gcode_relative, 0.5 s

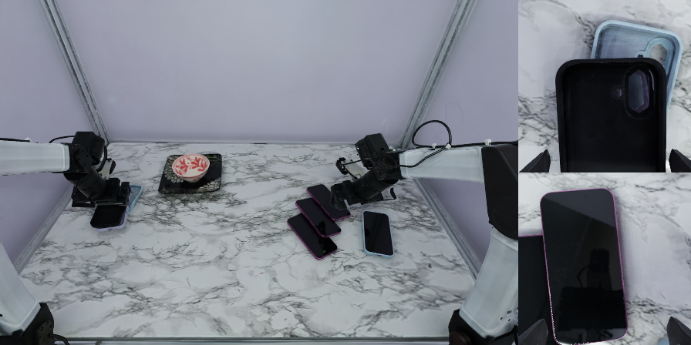R 398 -261 50, 39 23 -89, 34 -94 -10, 89. L 392 414 44, 35 5 -93, 9 -100 -2, 91. Camera -180 -1 645, 76 -1 -65, 0 -100 1

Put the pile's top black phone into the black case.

T1 G91 G1 X6.9 Y6.0 Z-6.0 A0.4 B-0.5 C1.4 S90.1
T2 G91 G1 X0.4 Y0.0 Z0.6 A0.0 B0.0 C0.0 S92.0
